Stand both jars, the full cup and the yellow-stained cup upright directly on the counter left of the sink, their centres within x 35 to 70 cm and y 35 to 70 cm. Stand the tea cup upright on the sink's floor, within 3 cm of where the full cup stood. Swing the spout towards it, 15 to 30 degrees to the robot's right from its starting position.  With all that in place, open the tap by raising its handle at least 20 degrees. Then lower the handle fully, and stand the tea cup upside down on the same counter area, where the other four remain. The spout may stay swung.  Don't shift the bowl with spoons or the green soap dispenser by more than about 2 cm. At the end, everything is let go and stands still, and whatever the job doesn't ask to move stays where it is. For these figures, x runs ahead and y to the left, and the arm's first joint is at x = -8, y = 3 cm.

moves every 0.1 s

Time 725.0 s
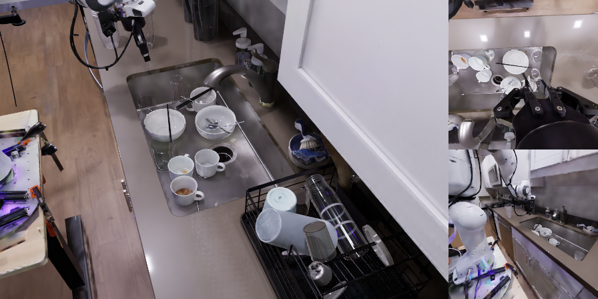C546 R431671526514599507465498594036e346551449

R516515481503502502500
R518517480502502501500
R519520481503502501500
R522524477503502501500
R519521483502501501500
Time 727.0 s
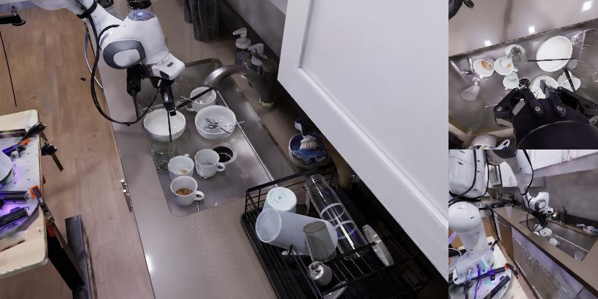C546 R457695482513599507483495598036e363559444

R528520484503502501500
R529522482503502500500
R530524481503503500500
R532526478503503500500
R528522484502502500500
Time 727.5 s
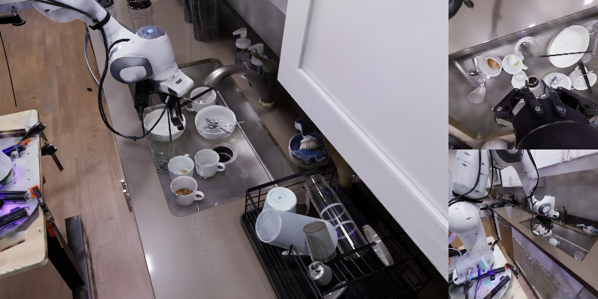C546 R464701471513599507488494599036e369563442

R529524483502502500500
R530525482503503500500
R533528477503503500500
R528524483503502500500
R529527484503502500500
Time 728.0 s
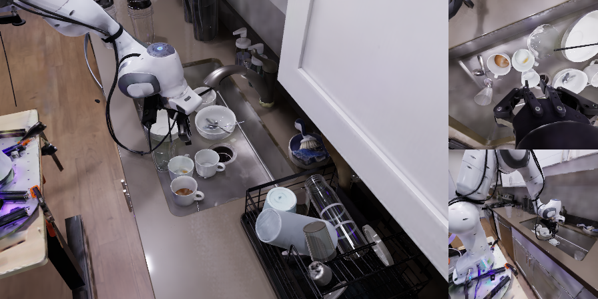C546 R471707460513599507492494600036e375568439

R528528487503502500500
R527528489503502500500
R526527490503502500500
R523523494503502500500
R521522498503501499500
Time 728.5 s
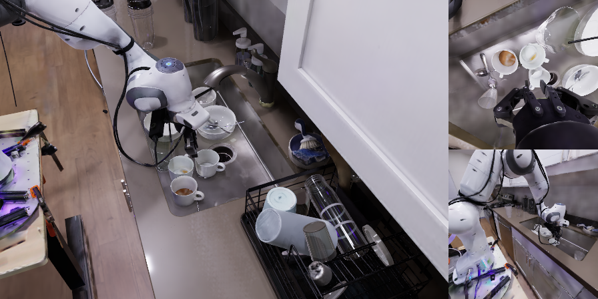C546 R476714453513599507496494600036e381574437

R518520502503501499500
R516519504503501499500
R515518504503500500500
R514518504503500500500
R514517503503500500500
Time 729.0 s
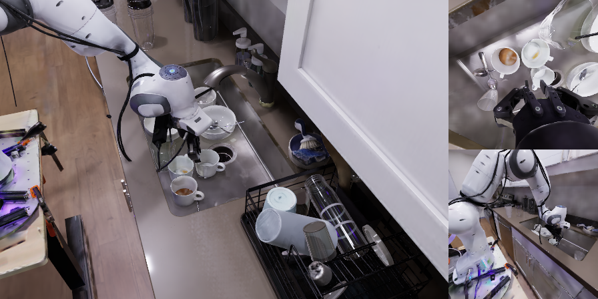C546 R478718451513599507498493600036e383577437

R514517503503501500500
R513515504503500500500
R512513506503500499500
R511511507503500499500
R510509507503500499500
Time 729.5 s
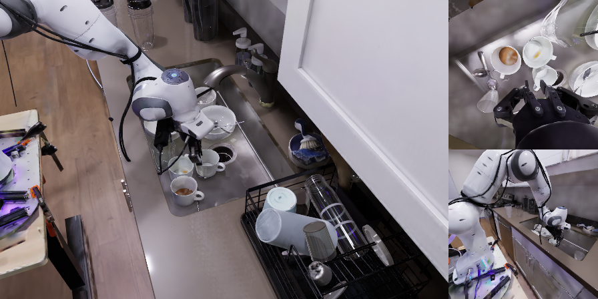C546 R479720450513599507498493600036e385579436

R509508507503500500500
R509508507503499500500
R508507507503499500500
R505506505
R503504503
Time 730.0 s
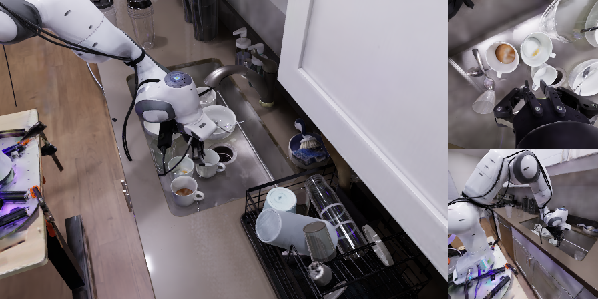C546 R481722452514599509498491600036e386582436

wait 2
R498498500
R498498500
R498498500
R498498500
R498498500
R498498500
R498498500
R498498500
R498498500
R498498500
R498498500
R498498500
R497498500
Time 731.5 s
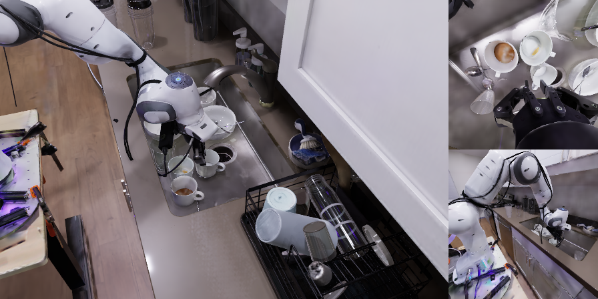C546 R482723452514599510498490600036e387582436

R497499500
R497499499
R498500499
R498500499
R498500499
hold
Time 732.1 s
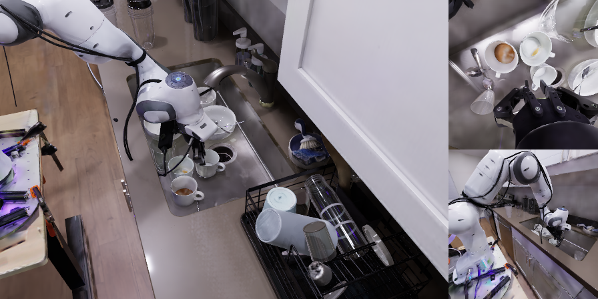C546 R482722452513599510498490600036e387582436

hold
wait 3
R502511502
R504522503
R506531505
R508536506
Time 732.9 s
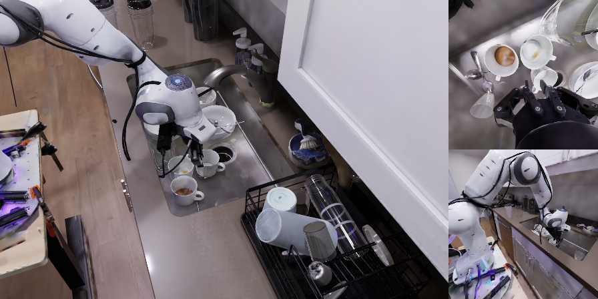C546 R480724452512599510498490600036e387583436

R512531506
R516529506
R518525506500501497500
R518523506500501496500
R517520506500501496500
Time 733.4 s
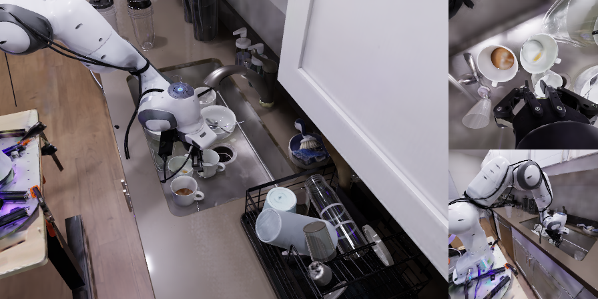C546 R479732453510599510498491600036e390588436

R516519505500501497500
R516519505500501497500
R516519505500501497500
R515520505500501497500
R515519505500501497500
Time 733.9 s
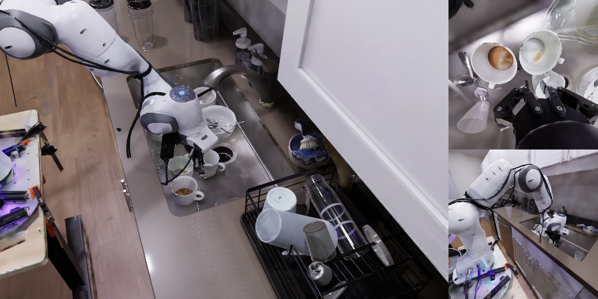C546 R480736453510599510498491600036e391591437

R514516504500501497500
R514513504500501496500
R514511504500501496500
R513510504500501496500
R512510504500501497464
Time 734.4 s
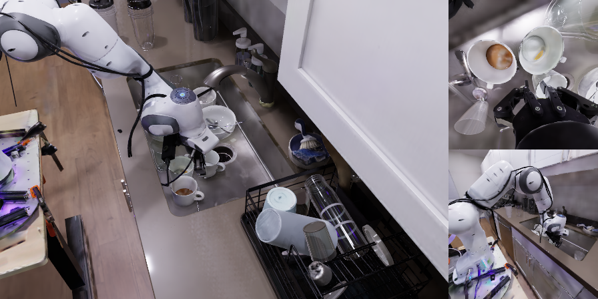C546 R482737454512599510497491600035e392593437

R510510503500501498464
R507508502500501498467
R505505501500501499477
R502501500500501500488
R499500499500501501495
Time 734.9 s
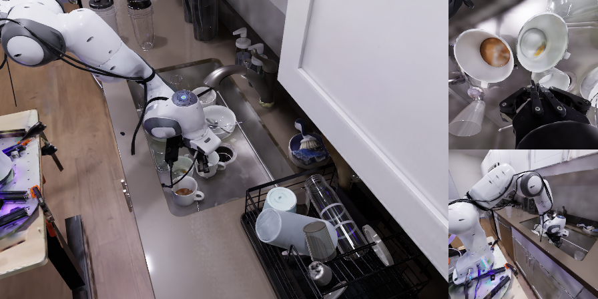C546 R484739455514599510498491600006e393596438

R498500499500501501495
R498500499500500501495
R498500499
R498500499
R498500499
R498500499
R498500499
R498500499
R498500499
R498500499
R498500499
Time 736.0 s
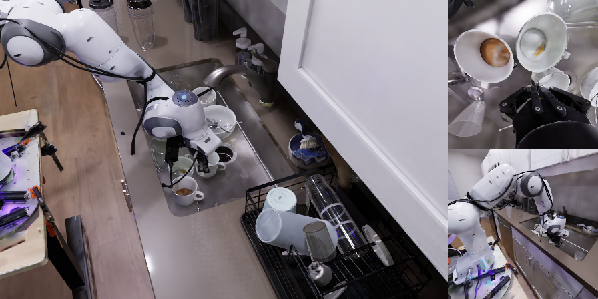C546 R484739455514599510498490600006e393596437

R498500499
hold
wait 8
R499487499
R499475499
R505455506500498500495
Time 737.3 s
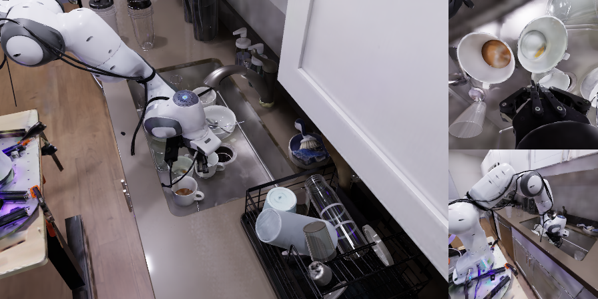C546 R483739454512599510498491600006e393594437

R512436513500497499495
R506421525500495498495
R504433524500496497495
R493432532500496497495
R475440537500495498495
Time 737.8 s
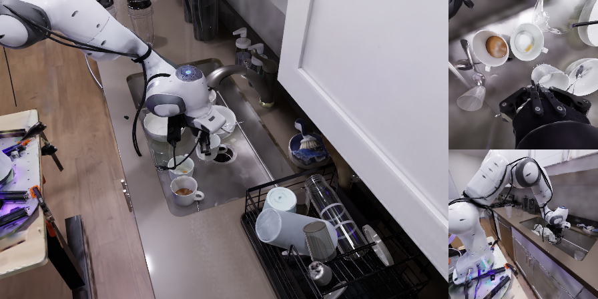C546 R485720461511599510492490599006e387584439

R460441543500495498495
R455447544500496498495
R456452541500497498495
R460456536500497497495
R471464525500498497495
